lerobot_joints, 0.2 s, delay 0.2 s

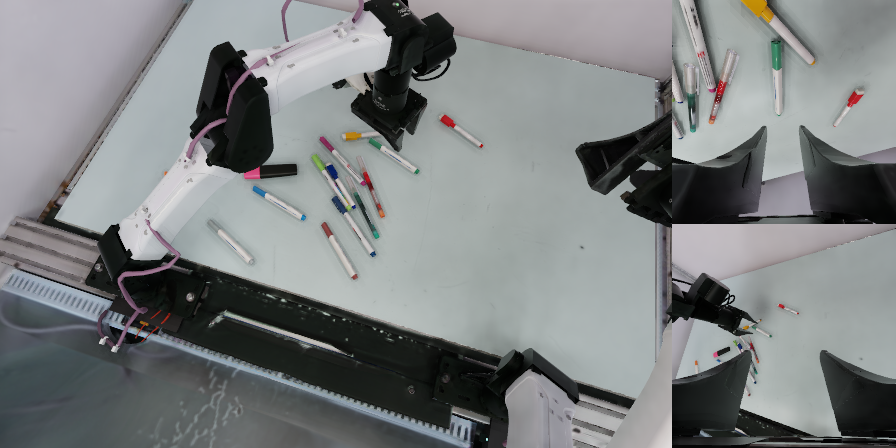R joints -24 48 55 -33 -38 8, 268 -310 298, 90 27 -35, 12 -91 -40, 89. L joints -40 146 141 -79 -5 -107, 389 -46 80, 13 -1 -99, 92 -38 13, 39. Camera -80 -67 712, 38 12 -92, 30 -96 0
{"right_j1.pos": -24.1, "right_j2.pos": 48.0, "right_j3.pos": 54.8, "right_j4.pos": -33.5, "right_j5.pos": -37.9, "right_j6.pos": 7.8, "right_grip.pos": 100, "left_j1.pos": -40.0, "left_j2.pos": 146.3, "left_j3.pos": 140.9, "left_j4.pos": -79.2, "left_j5.pos": -4.8, "left_j6.pos": -107.4, "left_grip.pos": 44}

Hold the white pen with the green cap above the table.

{"right_j1.pos": -24.1, "right_j2.pos": 48.0, "right_j3.pos": 54.8, "right_j4.pos": -33.5, "right_j5.pos": -37.9, "right_j6.pos": 7.8, "right_grip.pos": 100, "left_j1.pos": -40.2, "left_j2.pos": 146.5, "left_j3.pos": 141.9, "left_j4.pos": -81.6, "left_j5.pos": -5.6, "left_j6.pos": -107.6, "left_grip.pos": 44}
